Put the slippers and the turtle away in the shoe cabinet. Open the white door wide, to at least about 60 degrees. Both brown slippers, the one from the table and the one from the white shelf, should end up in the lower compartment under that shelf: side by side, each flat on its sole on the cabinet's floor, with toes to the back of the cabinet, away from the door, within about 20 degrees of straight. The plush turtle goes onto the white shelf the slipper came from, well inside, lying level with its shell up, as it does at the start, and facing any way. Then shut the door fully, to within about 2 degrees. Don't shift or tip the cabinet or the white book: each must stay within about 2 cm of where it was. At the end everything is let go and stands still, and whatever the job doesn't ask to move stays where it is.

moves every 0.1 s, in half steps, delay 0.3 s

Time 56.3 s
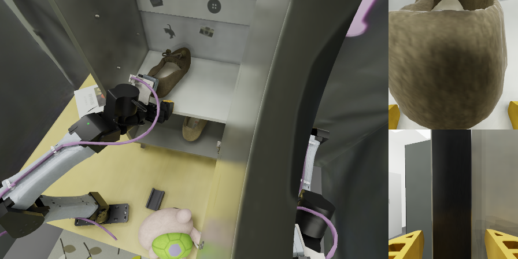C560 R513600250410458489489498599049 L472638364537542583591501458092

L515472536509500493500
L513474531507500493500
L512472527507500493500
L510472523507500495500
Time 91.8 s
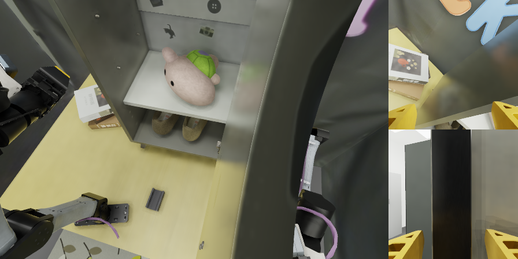C560 R513600250410458489489498599049 L415595341499538593575439525063

L503500551504506498500
L502496544506506499500
L500496538506506499500
L499494532506504499500
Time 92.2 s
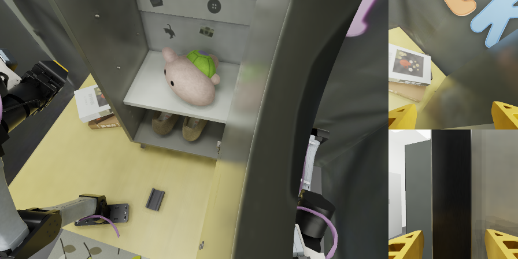C560 R513600250410458489489498599049 L415597348502540592575439525063

L502494526506504499500
L501496528504504498500
L499496528
L500494526
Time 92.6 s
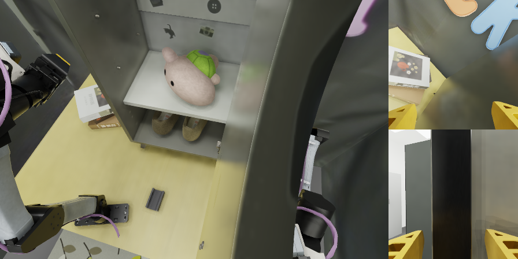C560 R513600250410458489489498599049 L414597352503540592575438525063

L502490518508502501500
L503486510510502501500
L501486506510502501500
L501488506508502501500
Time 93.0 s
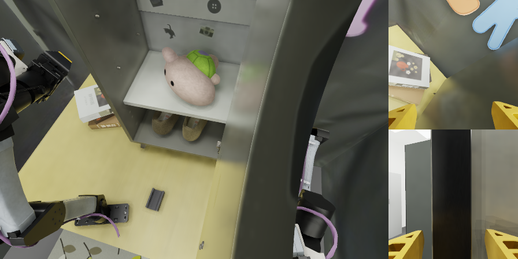C560 R513600250410458489489498599049 L414598355503541591574438526063

L502490504506502501500
L502492504506502501500
L502494502
L502496502
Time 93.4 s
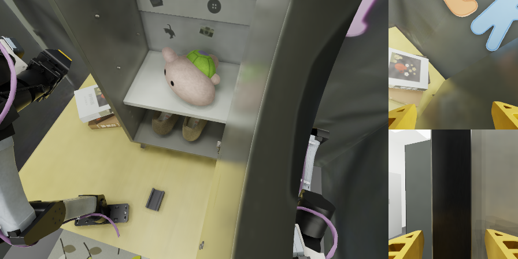C560 R513600250410458489489498599049 L414597355503540592574438525063

L500496498
L500496496
L500498496
hold
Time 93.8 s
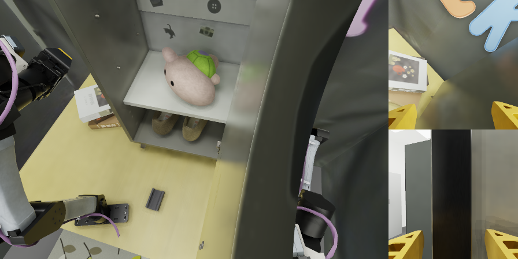C560 R513600250410458489489498599049 L414597356504539592575438523063

hold
hold
hold
hold
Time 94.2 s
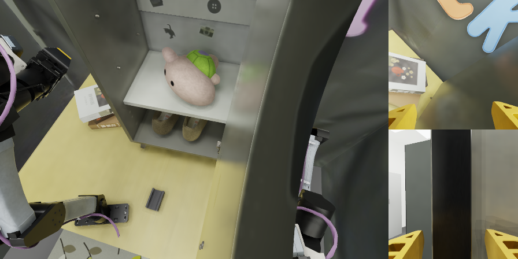C560 R513600250410458489489498599049 L414596355504537593575437522063

R500500500500500500460
R500498500500500500460
R500498502500500500470
R500500504498502500471
R500500504498502500471
R500500504
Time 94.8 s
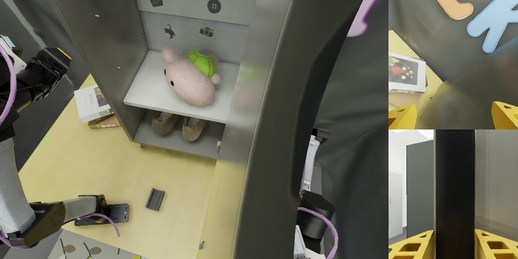C560 R513600249410457488488497599030 L414596355504537593575437522063

R500500504
R500500504
R500500504
R500500504
R500500504
R500500504
R500500504
hold
hold
R500500504
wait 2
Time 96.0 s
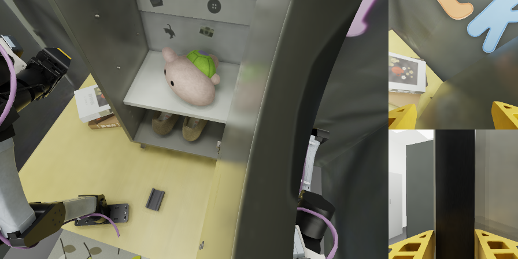C560 R513600249410457488488498599030 L414596355504537593575437522063

R471498509500512500490
R442498517500522500490
R420496521500530500490
R411496526500532498490
R413496532500532496490
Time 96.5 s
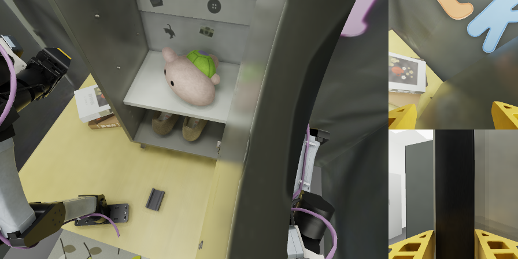C560 R508600250410456494494498600030 L414596355504537593575437522063

R414498534500532496490
R441498525500522496490
R441498529500524496490
R436498536500526496490
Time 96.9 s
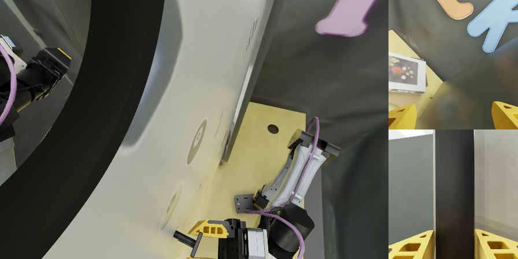C560 R496600254411456509511498599030 L414596356504538593575437522063

R419498547500534496490
R440498537500524496490
R444498539500524496490
R442498545500526496490
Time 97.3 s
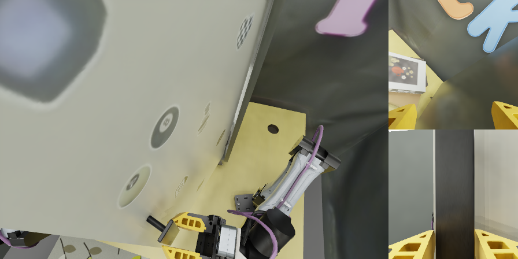C560 R484600260413456523526498597030 L414596356504538593575437522063

R424498559500534496490
R444498545500526496490
R447500547500524496490
R447500553498526496490
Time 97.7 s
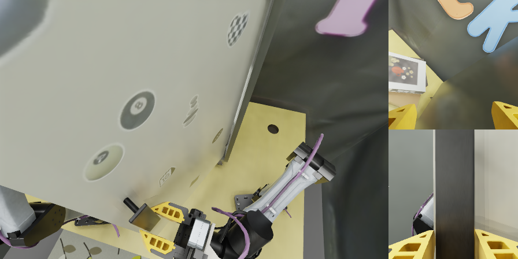C560 R475600267417456535539498592030 L414596356504538593575437522063

R433500568498534496490
R449500553498526496490
R455500556498526496490
R454500562498528496490
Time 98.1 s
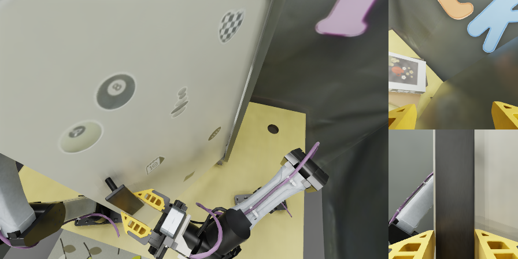C560 R468600273422456544550498587030 L414596356504538593575437522063

R443500577498534496490
R456500562498526496490
R462500561498526496490
R464500567498528496490
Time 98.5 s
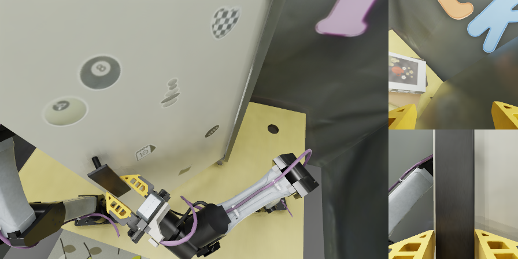C560 R460600282429456555562498579030 L414596356504538593575437522063

R454500586498536496490
R466500567498528496490
R472500566498526496490
R473500570498528496490
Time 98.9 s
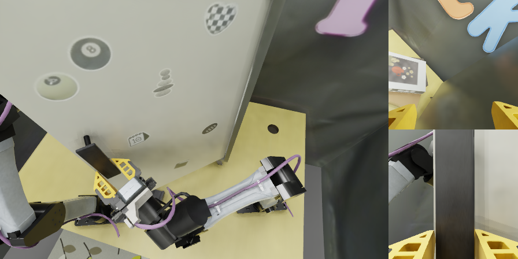C560 R454600294439456565573498568030 L414597356504538593575438522063

R468500589498534498490
R475500570498528498490
R479500570498526498490
R483502575498528498490
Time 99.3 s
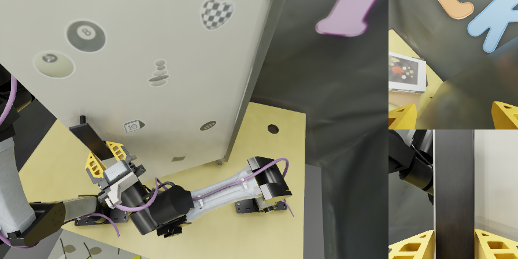C560 R449600304448456573582498557030 L414597356504538593575438522063

R479500592498534498490
R485500571498526498490
R489502569498526498490
R493502574498528498490
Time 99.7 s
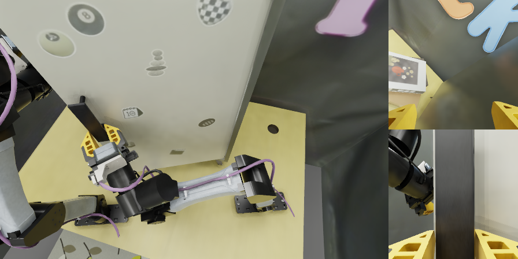C560 R447600314458456579589498546030 L414597356504538593575438522063

R492502588498532498490
R495502574498528496490
R498502560498522496490
R501502552498520496490
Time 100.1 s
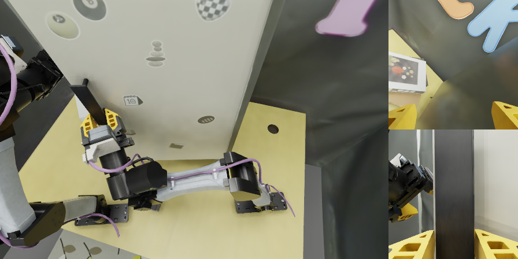C560 R445600325469456585594499533030 L414597356504538593575438522063

R501502552498520496490
R501502548498518496490
R502502540498516496490
R501502534498514496490
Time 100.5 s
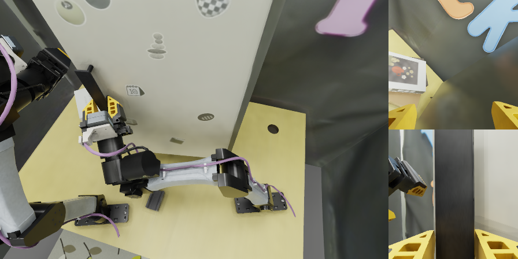C560 R445600333478456587597499524030 L414597356504538593575438522063

R501504534498512496490
R501502532498512496490
R501504530498512496490
R501504534498512496490
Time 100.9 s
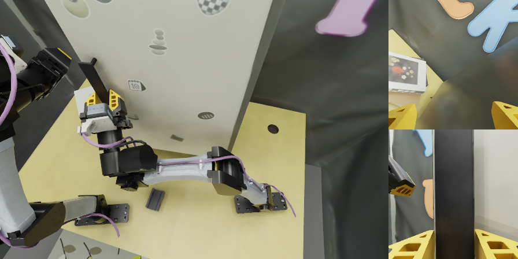C560 R446600338483456588598499519030 L414597356504538593575438522063

R502504526498510496490
R500504520498508496490
R500502518498506496490
R500504516498506496490
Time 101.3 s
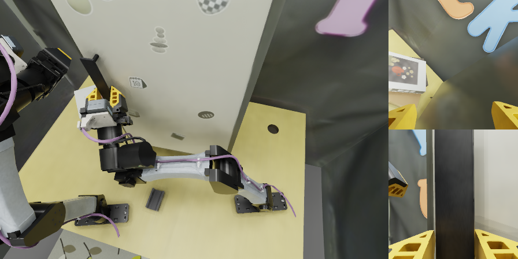C560 R446600340485456589599499516030 L414597356504538593575438522063

R499504516498506496490
R499504516498506496490
R499504516498506496490
R499504516498506496490
R499504516498506496540
R499504516498506496540
R497502516498506496538
R483502506503500492509
R476508502505498490500
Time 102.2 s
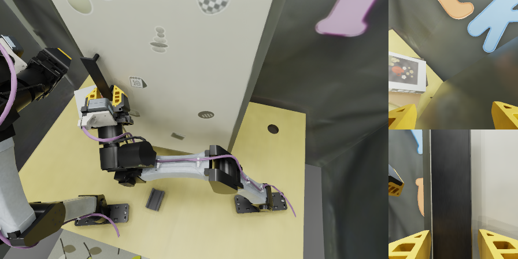C560 R449600342490458590599502512069 L414597356504538592575438522063

R478508500503498490500
R480506500503498490500
R484502500503498492500
R490496499502498496500
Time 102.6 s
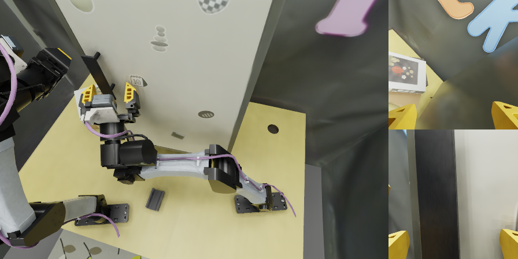C560 R448601342490459590599501511076 L414597356504538592575438522063

R494494497
R496494496
R498496496
R498498496
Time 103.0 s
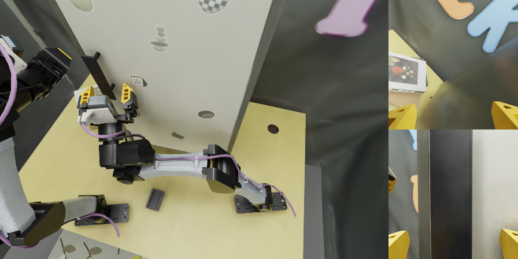C560 R446601343489459590599498511076 L414597356504538592575438522063

hold
hold
R492500475502492502500
R484498452502488502500
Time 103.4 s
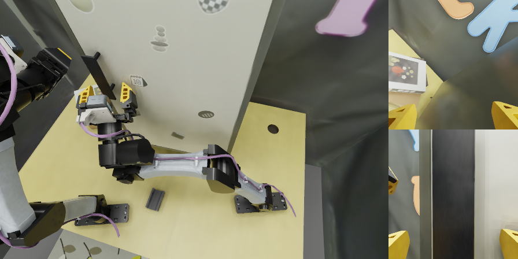C560 R446601343488458590599497512076 L414597356504538592575438522063

R486500458500490502500
R483500446500486500500
R483500444500486500500
R485500444500486500500
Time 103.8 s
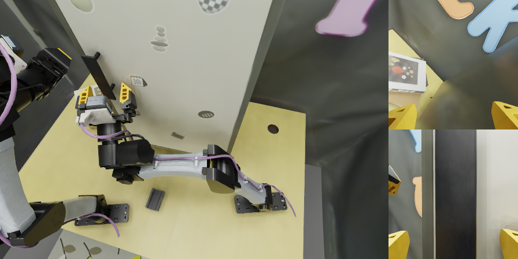C560 R445601340486458589599498514076 L414597356504538592575438522063

R490500457500490500500
R491502463500492500500
R493502467500492500500
R493502467500492500500
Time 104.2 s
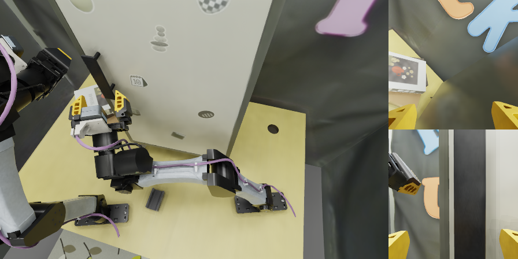C560 R443601334482457589598498519076 L414597356504538592575438522063

R493502465500492500500
R493502465500492500500
R493502467498492500500
R495502467498492500500
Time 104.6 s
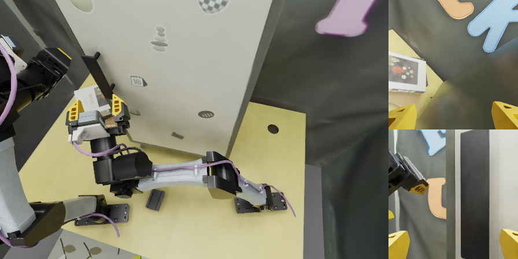C560 R442601331479457588598498522076 L414597356504538592575438522063

R497502472498494500500
R498502478
R500502484
R499502486
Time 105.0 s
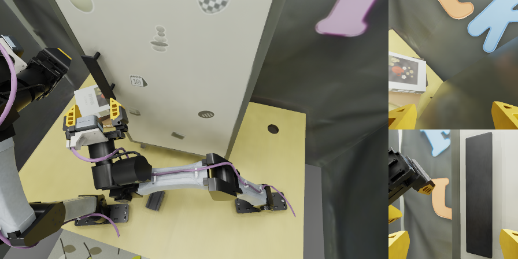C560 R441601328478457588597498524076 L414597356504538592575438522063

R499502486
R499502488
R501502492
hold
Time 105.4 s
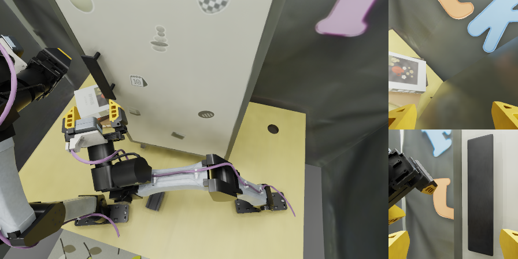C560 R441601327477457587597498525076 L414597356504538592575438522063

R504502502
R504502502
R504502502
R504498502
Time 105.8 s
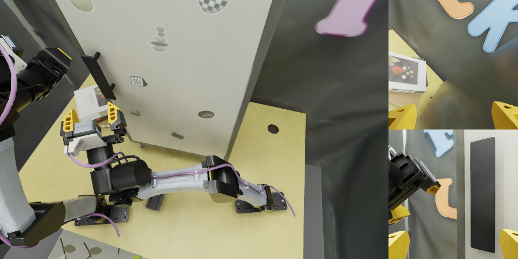C560 R440601326476457587597498526076 L414597356504538592575438522063

R506498503
R506496503
R506496503
R506494501
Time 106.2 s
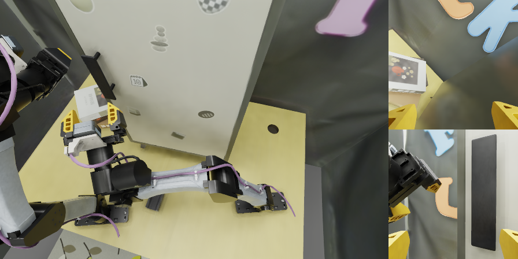C560 R440602326476458587597498526076 L414597356504538592575438522063

R506494501
R506494501
R504494500
R506494501
R506494501
R506494501
R506492501
R506492501
R506492501
R504492500
R504494500
R504496500
R502496500
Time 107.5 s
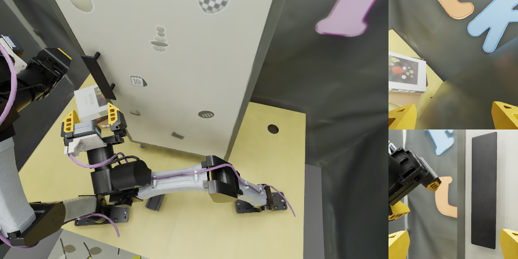C560 R440602326476458587597498526076 L414597356504538592575438522063

R502496500
hold
hold
hold
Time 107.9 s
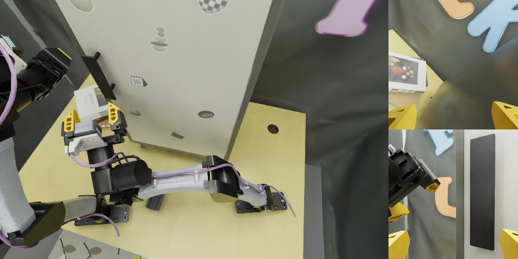C560 R441601326476458588597498526076 L414597356504538592575438522063

hold
hold
hold
hold
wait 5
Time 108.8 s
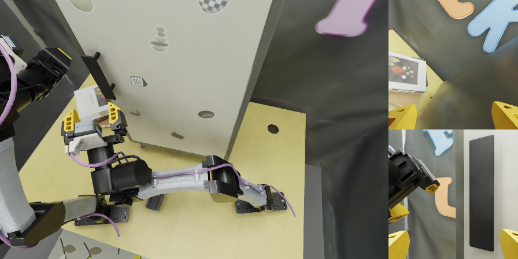C560 R441601326476458588597498526076 L414597356504538592575438522063

done
